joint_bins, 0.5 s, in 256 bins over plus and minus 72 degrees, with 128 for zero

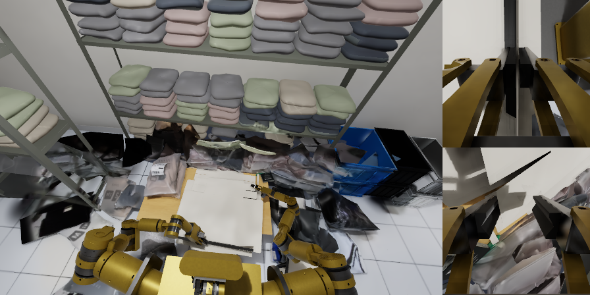R joints -69 93 145 -63 31 66 147, 674 -263 64, 58 49 -65, 8 76 64, 41. L joints 53 76 -16 -102 -42 78 4, 242 80 51, -5 -38 -93, -99 11 1, 3. Camera -92 -16 1418, 65 3 -76, 7 -100 3

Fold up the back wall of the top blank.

128 127 129 135 134 127 124 57 126 136 129 133 130 136 125 0
